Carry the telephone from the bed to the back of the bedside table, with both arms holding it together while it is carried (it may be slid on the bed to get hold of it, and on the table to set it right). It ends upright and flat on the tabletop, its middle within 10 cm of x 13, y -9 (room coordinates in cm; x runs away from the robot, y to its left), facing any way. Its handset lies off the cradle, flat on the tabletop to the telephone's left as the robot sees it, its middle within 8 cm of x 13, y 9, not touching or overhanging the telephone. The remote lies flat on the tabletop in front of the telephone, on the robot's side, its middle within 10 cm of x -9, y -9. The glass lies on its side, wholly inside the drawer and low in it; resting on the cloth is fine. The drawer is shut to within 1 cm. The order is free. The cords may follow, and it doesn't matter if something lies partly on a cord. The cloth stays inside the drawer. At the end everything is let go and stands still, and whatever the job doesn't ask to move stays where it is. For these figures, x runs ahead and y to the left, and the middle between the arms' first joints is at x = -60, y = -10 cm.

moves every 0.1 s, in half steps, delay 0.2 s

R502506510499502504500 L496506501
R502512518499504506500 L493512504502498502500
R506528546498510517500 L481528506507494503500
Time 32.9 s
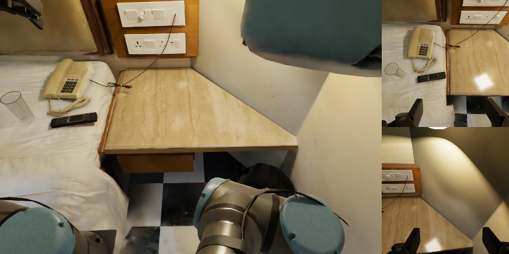C549 R530527353515558580599489489087 L407562373499588548600499504087

R508540564497512523500 L472538510509490504500
R510564592494520536500 L458556515512486506500
R512578602493522543500 L451566517513484505500
R506596609490526547500 L441582519518480506500
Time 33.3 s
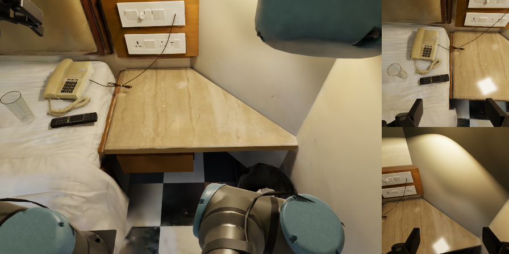C549 R532532361513561578599500483087 L404567375496585552600500508087

R503600604490528545500 L435588523518480508500
R495610595489530543500 L433592523519478510500
R493616590489530541500 L433592523518480508500
R486622573487532542500 L433594523520478508500
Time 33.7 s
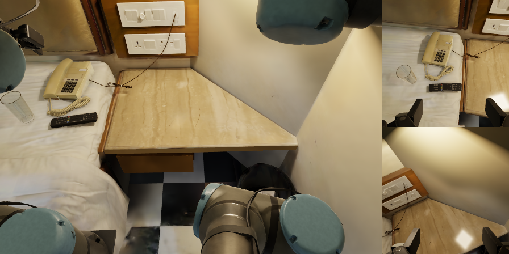C549 R533549380507569572590526466087 L393582379485579560598503520087

R481626562486532540500 L431594523518478508500
R473630525485538536500 L433594523518478508500
R468632495483542533500 L433592523518480508500
R464634467480546531500 L433594523518480508500
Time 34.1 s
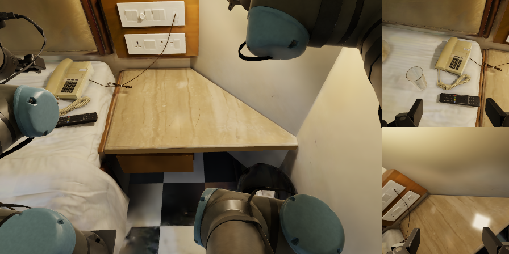C549 R530572393503575566572544446087 L381599383472570566594505534087

R463634461480548531500 L433594521519478510500
R462636457482548529500 L433596521518478508500
R460636458482548529500 L433594521518478508500
R462636457480548529500 L431594522518478508500
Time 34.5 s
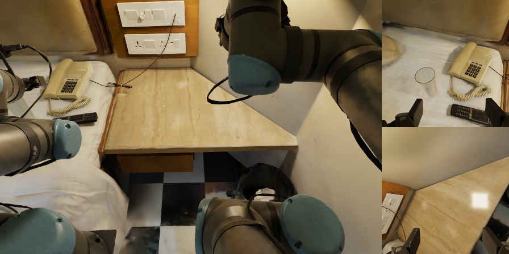C549 R524597388504583555543548423087 L369616388460559570588505547087

R462636457480548529500 L433594521518478508500
R462634457480548529500 L438590518516480509500
R462636457480548529500 L443582519516482507500
R460634458480548531500 L452566515514486507500
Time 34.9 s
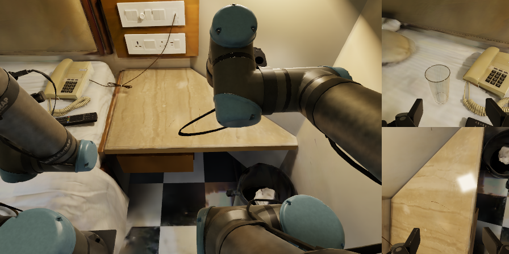C549 R516622380503590543508542410087 L356633392447548570581503559087

R459636456480548529500 L460554513512488506500
R459636456480548529500 L475536508507492503500
R459636456480548529500 L482524504504494501500
R462634457482548529500 L492510502
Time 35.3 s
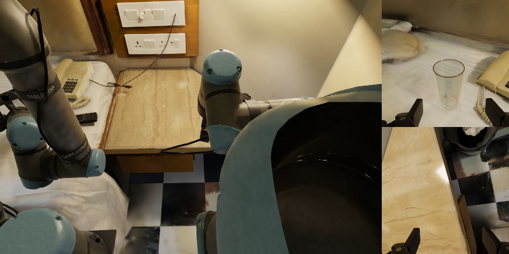C549 R509647372497595531472529408087 L348645395439540568575500566087

R462630457482548529500 L496504501
R467612462483540524500
R470596468484534522500
R481564480491522514500
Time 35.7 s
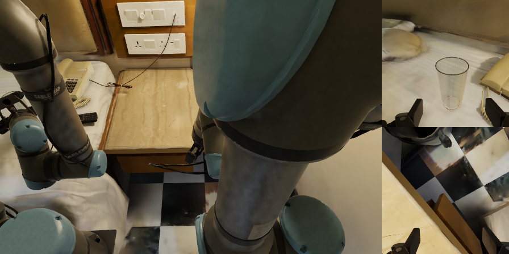C549 R502671365487597522442510419087 L346647395438539568574499568087

R489544486494516510500
R495516495498506502500
R500508498
hold
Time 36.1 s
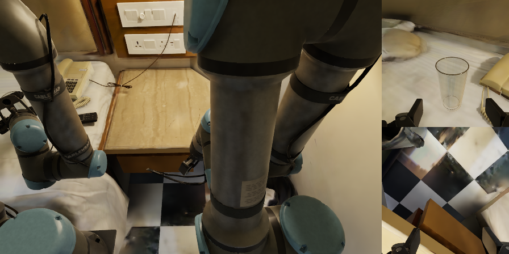C549 R499682361481597518431500428087 L346647395438539568574500568087

hold
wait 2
R498510502500498502500 L497502503
R497522505501496504500 L493504508
R496552509504490509500 L485510516
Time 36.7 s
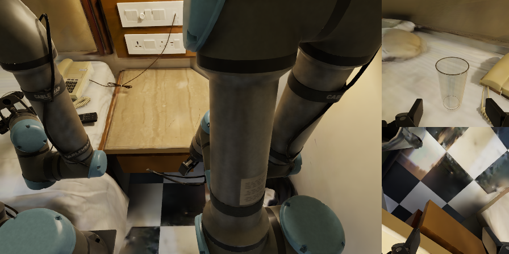C549 R499683361482597518430500428087 L346647395438539568574500568087

R495574513507486511500 L480516523
R494610518512478516500 L472520531
R491626523512476518500 L471522533
R491636525513474520500 L467522534
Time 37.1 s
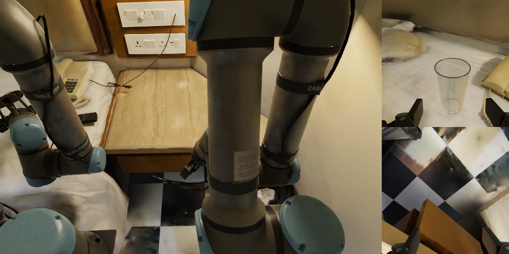C549 R498693363475595520436499423087 L344649398438539568574500568087

R492630526513476520500 L469522534
R493606534515482519500 L469520534
R495582542515490521500 L471520533
R496554556515498523500 L475518526
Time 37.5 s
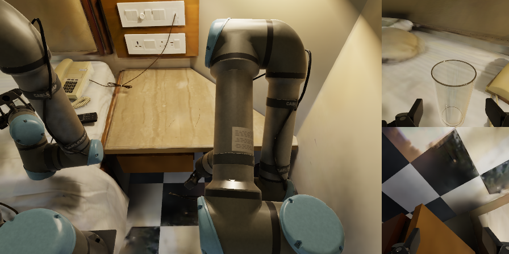C549 R496717368460589523449499414087 L338652405438539568574500568087

R500546564514500526500 L480516521
R495534559513502524500 L485512516
R490528549511502520500 L485512516
R480516529507502515500 L487510513
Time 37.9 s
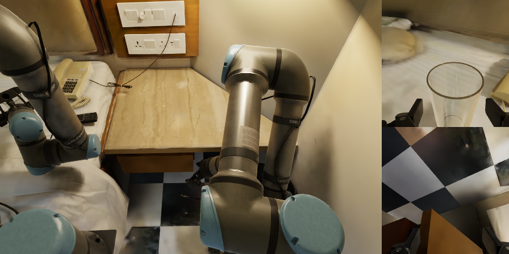C549 R495728378447579530451500413087 L333655410438539568574500568087

R475506518505500511500 L488510511
R472500504504498507500 L495506505
R474500504503496505500 L498504502
R484500502
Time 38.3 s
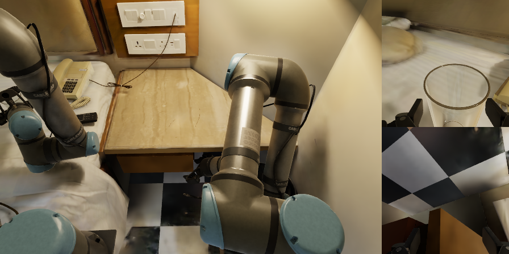C549 R492730384440572534450499413087 L331656412438539568574500568087

R492502500
hold
hold
hold
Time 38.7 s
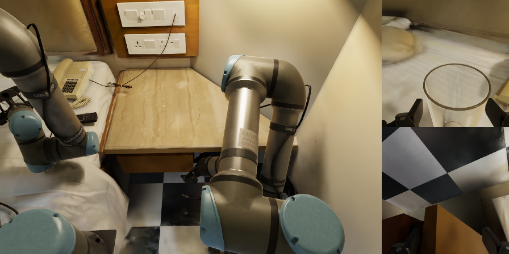C549 R490730384438571534451500413087 L331657412438539568574500568087

hold
R499498496 L500502500498500500460
R500498492 L500500500498500500460
R501496485500498500500 L500500500500500500460
R502496483500496500500 L500496500502500500460
R505492478496492501500 L500498500500500500460
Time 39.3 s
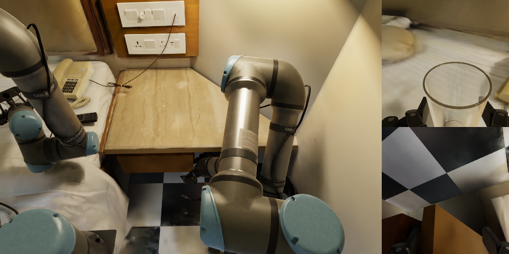C549 R489730383438571534452500412087 L331657412438540567574500568067

R504488472494490499500 L500500500498500500460
R506484472491488498500 L503488497500500500460
R506482474493486497500 L507476496
R506480474493488497500 L515450495
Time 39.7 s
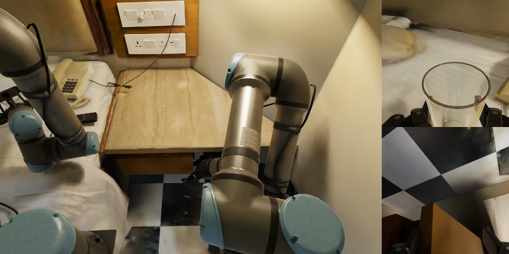C549 R490729379437572529456497410087 L331657412438540567574500568062

R506480474493488497500 L521430491
R504480472493490497500 L539422483497496495490
R505480474493490497500 L554430476495494487490
R505478474493494497500 L583460461488486472490
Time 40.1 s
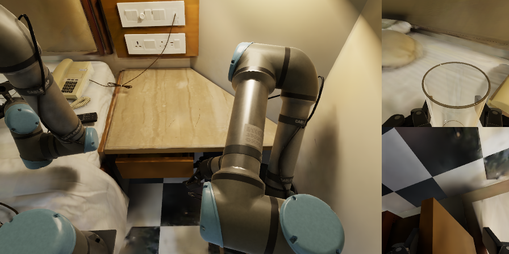C549 R491726374436574520463494407087 L334648411438540567573500568062

R505478476493494497500 L599484449485482462490
R505478474493494497500 L620504440479476453490
R503478475493494497500 L625508437478474449490
R503478475495496495500 L633510434478474448490
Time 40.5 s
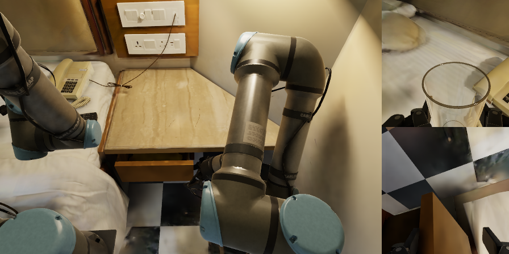C549 R492722369436576514468490406087 L349642403441556558566493575062

R503478475495498495500 L633512434480474447490
R502478471492498493500 L633514434478474448490
R502476471492498493500 L633512435478474448490
R502478471492498490500 L633510435478474448490
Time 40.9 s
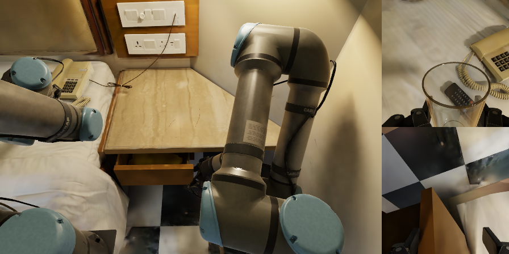C549 R492718365438578510470488405087 L374644391456581539549485586062

R501478469492498490500 L635510435478474448490
R503480467489498488500 L635510435478474446490
R502480465487496489500 L635510435478474446490
R503480460484496483500 L633512435478474448490
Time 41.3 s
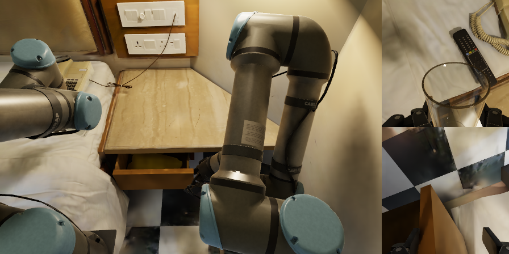C549 R492714359443582505470484406087 L398646378482596521528485595062

R502480454483496477500 L633512435476474448490
R502482446481496478500 L630532440479478453490
R504486444482494482500 L628548447480480457490
R505490438479496488500 L609584463488486472490
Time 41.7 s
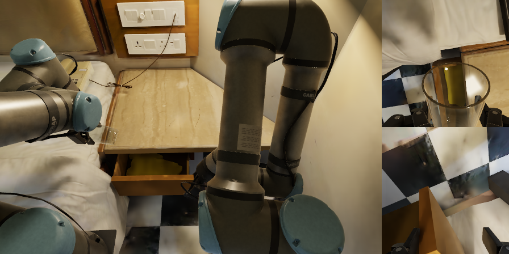C549 R493711352453588495470478407087 L423649367513599506508493599062

R503494430477496491500 L593604477492490481490
R500496428476498493500 L574624490496496493490
R501496432478498493500 L563626496
R502496444482498494500 L549610499
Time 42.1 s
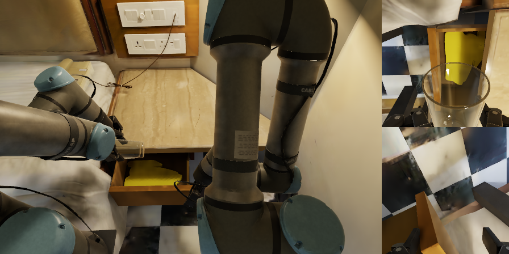C549 R494709340460590481470468410087 L443664361530595501499499600062

R502496452485498495500 L541594499
R501498469489498498500 L528562498
R499498478493500497500 L518544498
R500498490 L506518499
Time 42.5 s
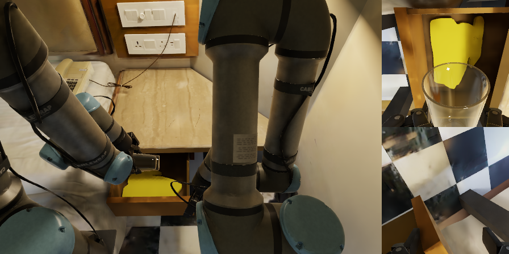C549 R494709331464589471470459414087 L452683361531595501498500600062

R501498494 L502508500
hold
hold
hold
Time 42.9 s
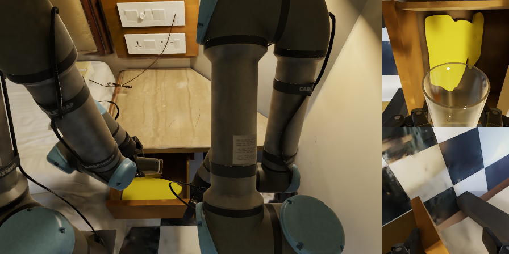C549 R494709329465588469470458414087 L454687361531595500498500600062

L504512499
L508524500
L518554500
L525576501
L530596497
L533602499
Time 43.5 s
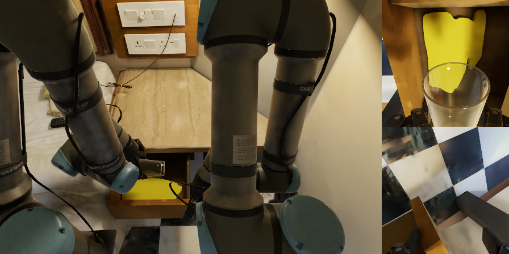C549 R494709329465588469470458414087 L456693361531595501498500600062

L533602499
L533598499
L524576497
L518556496
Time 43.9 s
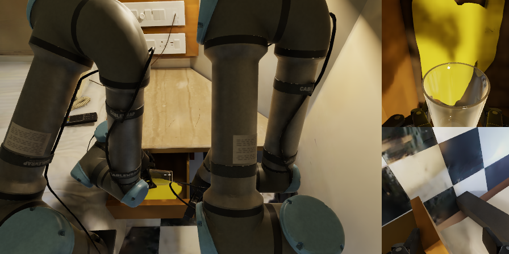C549 R494709329465588469470458414087 L462711361531595501498500600062

L510536498
L510530498
L508526498
L508524498
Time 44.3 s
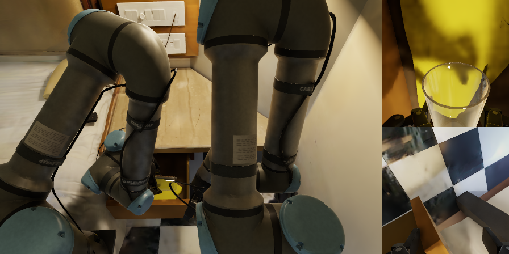C549 R494709329465588469470458414087 L465721361531595501498500600062

L504514499
L500506500
hold
hold
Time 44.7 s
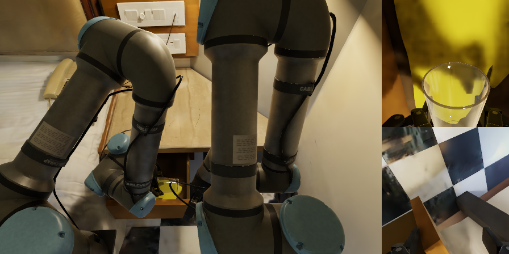C549 R494709329465588469470458414087 L466724361531595501498500600062

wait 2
L500500498500500500514
L500500498500500500513
L500500498500500500513
L500502498500500500510
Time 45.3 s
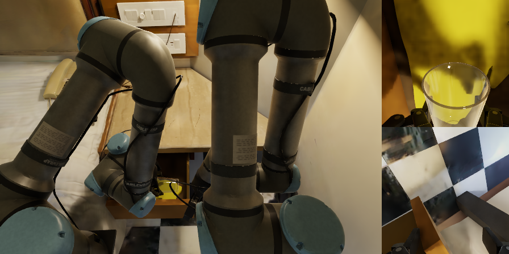C549 R494709329465588469470458414087 L466724361531595501498500600064

hold
hold
hold
hold
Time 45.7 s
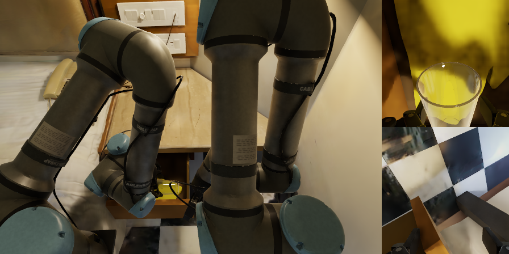C549 R494709329465588469470458414087 L466724361531595501498500600075

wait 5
L496490501
L494478501
R501502504502502498500 L486458501
R500506508503504495500 L484446502
R502512516506508488500 L476426501
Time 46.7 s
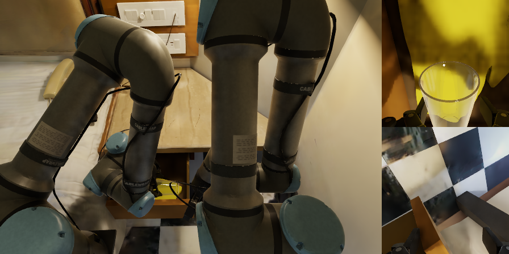C549 R494709329465588469470458414087 L465722360531595500499500600075

R503518522506512482500 L472412502
R505520530510516479500 L464386502
R503522530510516479500 L460372503500502500500
R502522528510514479500 L454360506502518500500
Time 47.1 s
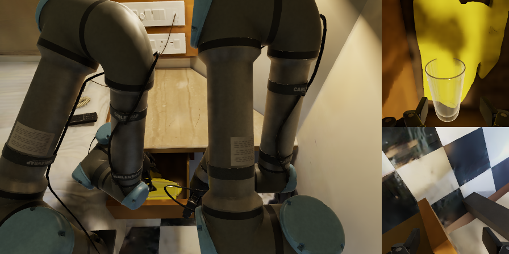C549 R495711332470592474461464415087 L461708360531595500498500600075

R502520528508514480500 L455360508506534499500
R501514524507512486500 L454360512512564499500
R501508522505510493500 L456364514515580501500
R498504521503508497500 L454364516516596500500
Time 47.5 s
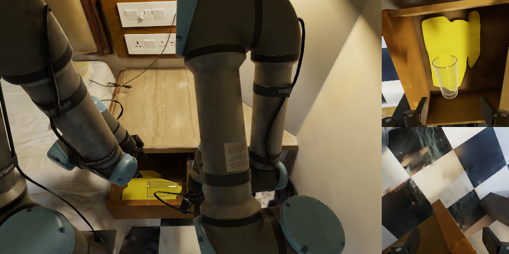C549 R495714337480596482450474418087 L452684361530595497513499599075

R498502521503508497500 L456368516516596500500
R497500523507510496500 L449380522516598500500
R498498527509514496500 L443392527516596500500
R498498535513524495500 L429416538515596501500
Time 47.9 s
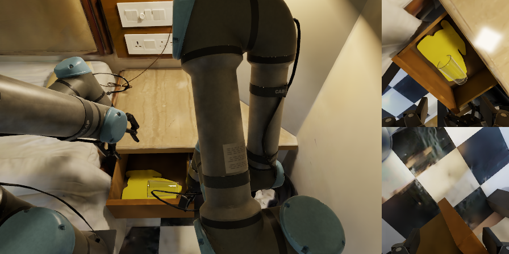C549 R495715340482597485444478420087 L444659363526596489567490574075

R497498542515532495500 L421432548516598500500
R497500550520538496500 L407460562516598500500
R497500552522538497500 L398478568516598500500
R500502553524538499500 L389494574515596503500
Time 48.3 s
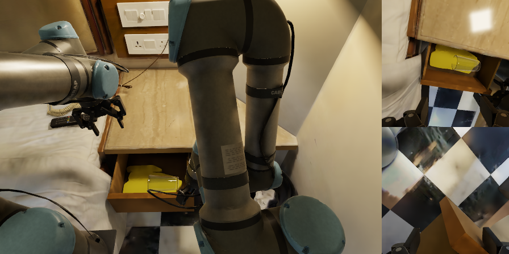C549 R495714346484599496431486429087 L431644371517597486597486519075

R500504555525538501500 L388498576515596503500
R502506555526538505500 L386500579515598501500
R502506555526538506500 L387500581515598501500
R504506554526536508500 L388498578515596501500
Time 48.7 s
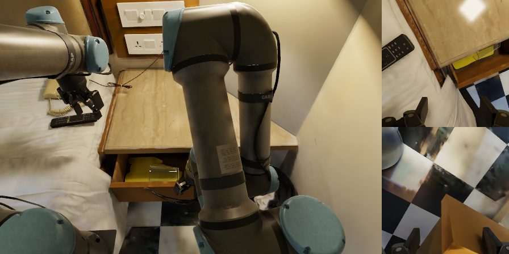C549 R495715356486598515416496447087 L411643385507599488589488457075

R503506559528536508500 L390498578515594503500
R504508563528530508500 L404500566513582501500
R501508567528526508500 L418500557511568502500
R501510567528518506500 L447500536508544500500
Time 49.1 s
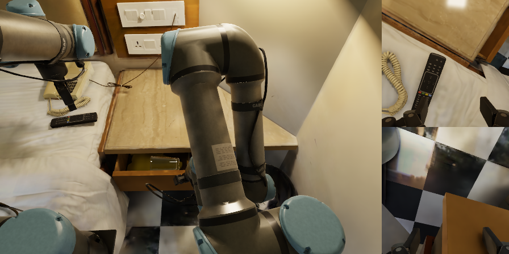C549 R496716367487593535406499467087 L391643399501600495548495412075

R500510566526514506500 L462498525506530499500
R499508551522508505500 L484500510502514500500
R499506539515506505500 L491498506
R500504529511504502500 L500500500
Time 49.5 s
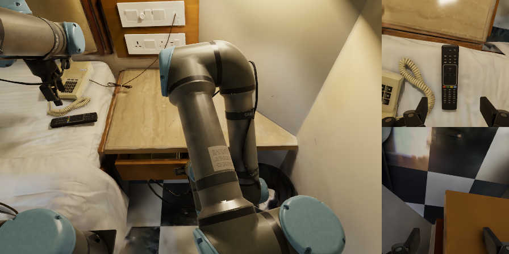C549 R496717379488585552402500478087 L382643405500600499521499402075

R499504525511504502500
R500504518509502502500
R499504515507502503500
R500502508
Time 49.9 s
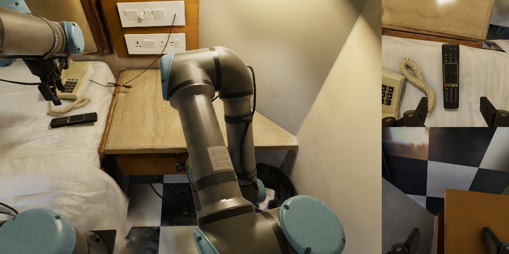C549 R496718384488580558402500481087 L381643406500600499520499402075

R499502504
hold
hold
hold
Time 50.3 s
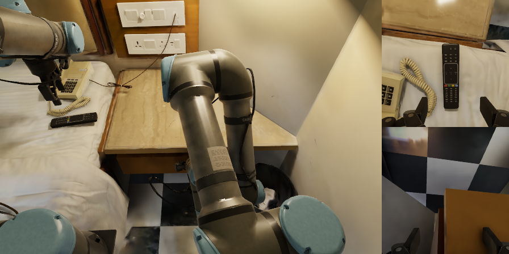C549 R496718386488579560402499482087 L381643406500600499520499402075

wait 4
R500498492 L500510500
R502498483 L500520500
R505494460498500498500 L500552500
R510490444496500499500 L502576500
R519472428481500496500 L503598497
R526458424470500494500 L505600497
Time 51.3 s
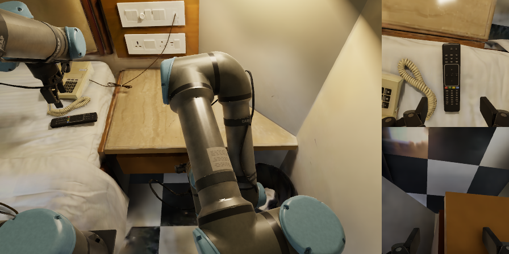C549 R497717382488579560402499482087 L381648406500600500520500402075

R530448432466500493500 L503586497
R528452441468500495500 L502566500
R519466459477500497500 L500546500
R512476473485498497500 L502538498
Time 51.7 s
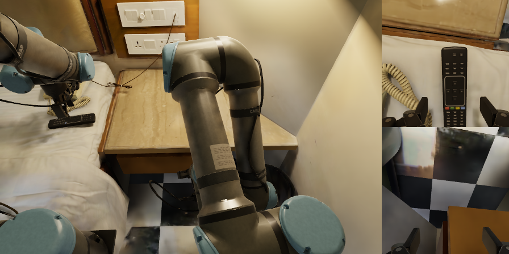C549 R501710368491589545402500482087 L382664406500600500520500402075

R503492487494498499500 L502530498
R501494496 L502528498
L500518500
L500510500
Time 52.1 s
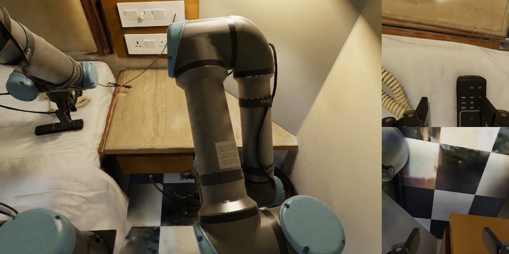C549 R503707364492593537402499481087 L382671406500600500520500402075

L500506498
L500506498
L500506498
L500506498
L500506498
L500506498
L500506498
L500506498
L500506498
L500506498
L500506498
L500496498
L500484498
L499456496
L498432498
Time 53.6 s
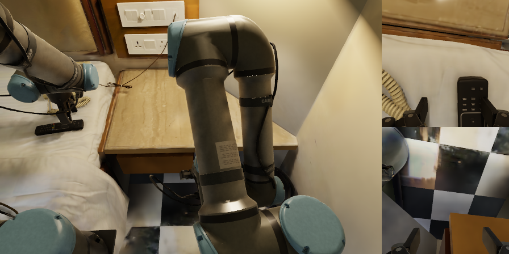C549 R503706364492593537402499481087 L382671406500600499520499402076

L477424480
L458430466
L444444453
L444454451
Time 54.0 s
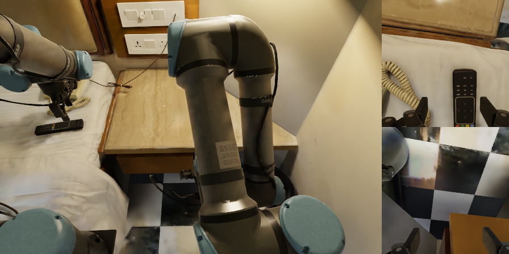C549 R503706364492593537402499481087 L380660403500600499520499402075

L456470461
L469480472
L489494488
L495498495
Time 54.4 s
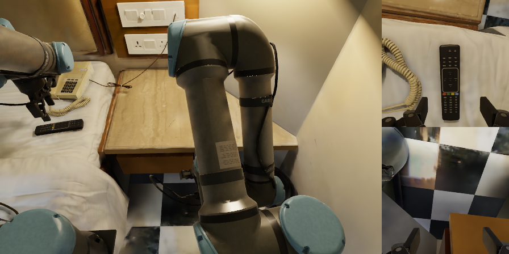C549 R503706364492593537402499481087 L371652396500600499520499402075

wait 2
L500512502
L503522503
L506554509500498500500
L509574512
